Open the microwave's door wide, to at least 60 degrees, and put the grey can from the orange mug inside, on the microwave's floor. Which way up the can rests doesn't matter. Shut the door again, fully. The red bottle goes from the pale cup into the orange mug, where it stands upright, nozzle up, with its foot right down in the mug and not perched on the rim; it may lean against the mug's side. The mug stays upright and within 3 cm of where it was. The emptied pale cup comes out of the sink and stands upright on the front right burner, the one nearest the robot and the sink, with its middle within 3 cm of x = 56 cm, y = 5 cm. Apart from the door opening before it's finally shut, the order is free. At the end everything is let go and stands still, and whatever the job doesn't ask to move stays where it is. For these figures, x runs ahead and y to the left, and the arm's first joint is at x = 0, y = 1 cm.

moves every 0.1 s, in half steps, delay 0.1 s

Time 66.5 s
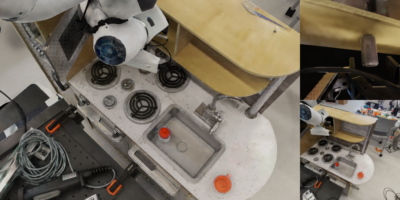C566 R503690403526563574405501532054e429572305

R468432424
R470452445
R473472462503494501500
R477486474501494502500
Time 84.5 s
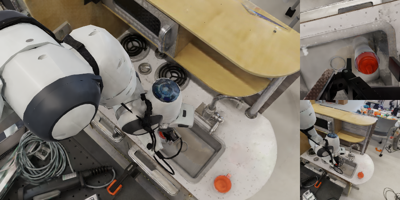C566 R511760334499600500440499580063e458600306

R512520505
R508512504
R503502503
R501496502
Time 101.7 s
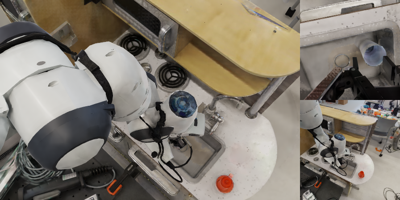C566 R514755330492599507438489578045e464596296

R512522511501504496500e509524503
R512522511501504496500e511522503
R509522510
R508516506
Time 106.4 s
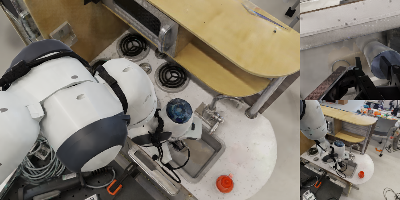C566 R515770332494600508439490579036e468610298

R497494499500500500463
R497496499500500500464
R497496499500500500478
R497496497500500500493
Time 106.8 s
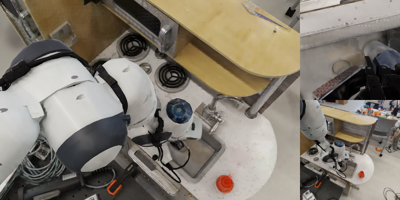C566 R515770332494600508439490579005e469610298

R495496497
R495496497
R496498499
R497498499
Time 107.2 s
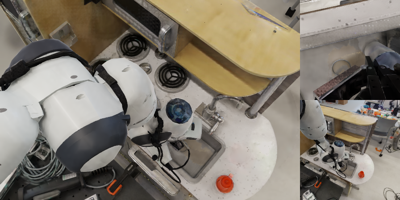C566 R515770332494600508439490579004e468609298

hold
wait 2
R497482497499500503496
R492464494
R492440494
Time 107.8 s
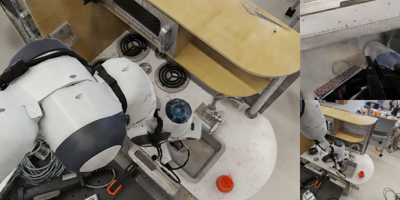C566 R515769332494600508439490579004e468608298

R490422495
R490402495
R490390495
R489388493495502506496
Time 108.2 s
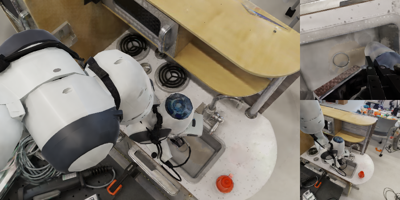C566 R515757333495599509438490578004e465598296

R491392492495502504496
R491426492495502504496
R490458495495502504496
R490486495495504504496
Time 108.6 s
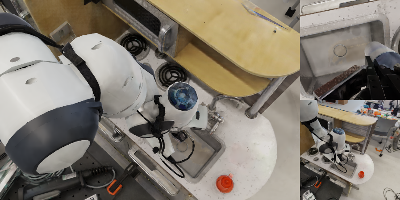C566 R515744332494599509438489578004e461588294

R492502496494504502496
R497506499494504502496
R501504502494504502496
R503504503
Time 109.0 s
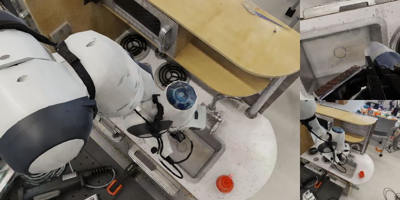C566 R514743331494599508438490578004e459586293

R504502505
R508502506
R510502505
R509504501
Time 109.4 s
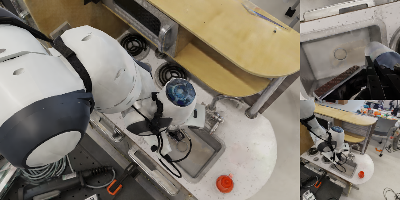C566 R513743331493600507439491579004e458586295

R506504500
R503506501
R500508500
R500508500
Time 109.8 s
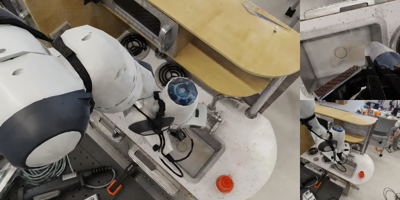C566 R514742332493600506439491579004e458586295

R485504526502494499496
R468500552502486499496
R466496559502486499496
R455494571502482499496
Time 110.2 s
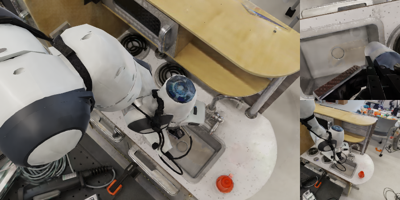C566 R512743334493600506437490577004e458586296

R453492576501480497496
R448490580501480497496
R461492561502484499496
R461498561502486499496
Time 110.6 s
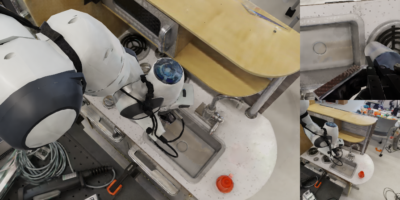C566 R505742346493600506429491570004e454586300

R459506563502484499496
R465508555500486500496
R471524547500492500496
R480540536
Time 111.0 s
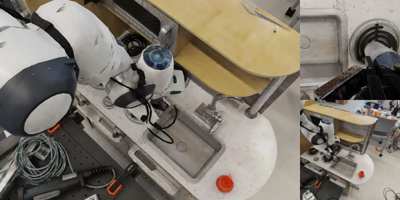C566 R499742354493600506424490564004e452587304

R490544522
R500546513
R503532510
R505518509
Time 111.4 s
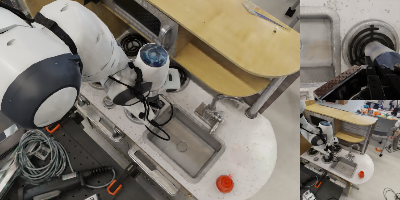C566 R497748357491600505424490564004e452591307

R505506509
R505500509
R504502507503500497526
R502502506503500497526
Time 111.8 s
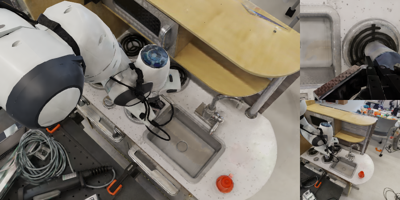C566 R497749357492600505424491564004e452593307

R499502504504500499526
R499502503502500499516
hold
hold
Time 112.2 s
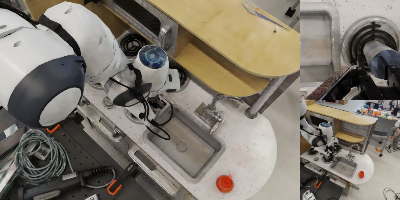C566 R497750358493600506423491564029e453593308

hold
hold
hold
hold
hold
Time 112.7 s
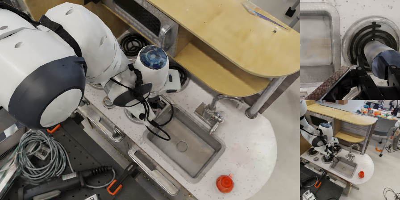C566 R498750358493600506424491564029e453593307

hold
R497476497
R494456495
R491430486
R488406476
R482386449
R478376423
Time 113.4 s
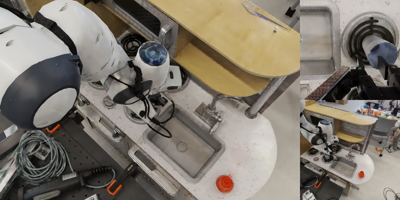C566 R499744359494600508424491564029e451589305

R476380411
R474388410495498506500
R474418431495498504500
R474448452
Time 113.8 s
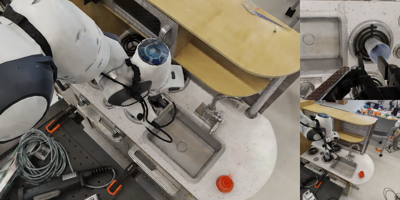C566 R499729350494600508424491564029e447577298

R478472469
R481484479497496503500
R484488482
R487486485
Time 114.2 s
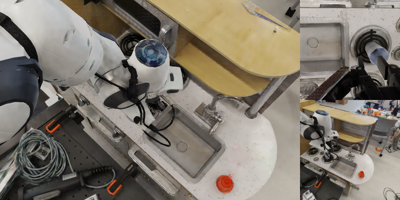C566 R497726347494600507424490564029e445573295

R489486487
R493484490
R496488493
R499492496
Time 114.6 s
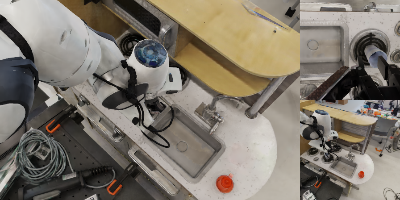C566 R496725346493600507424490564029e444572294

hold
hold
R501506502
R501506502
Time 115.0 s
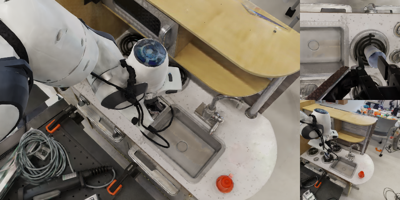C566 R495724345493600506423490563029e443571294

R503506501
R503506501
R503504501
R503504503
R503504503
R503504503
R503504503
R503504503
R503504503
R503504503
R503504503
R503504503
R503504503
R503502503
R503502503
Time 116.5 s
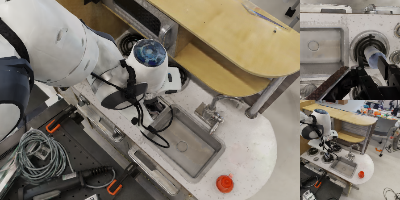C566 R495724345492600506423490563029e443571294

done
